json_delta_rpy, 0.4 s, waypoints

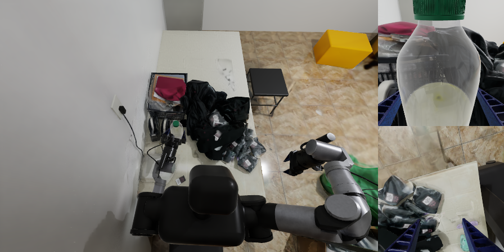R 235 -480 315, 0 0 -100, -97 26 0, 60. L 512 149 167, 97 -22 -7, -22 -98 1, 103. Camera 8 45 1252, 44 2 -90, 3 -100 0

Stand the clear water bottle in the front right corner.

{"right": {"position": {"x": 0.0, "y": -0.1, "z": -0.1}}, "left": {"position": {"x": 4.1, "y": -1.1, "z": -0.6}, "rotation": {"roll": 0.1, "pitch": 0.0, "yaw": 0.5}, "grip": 0.60}}
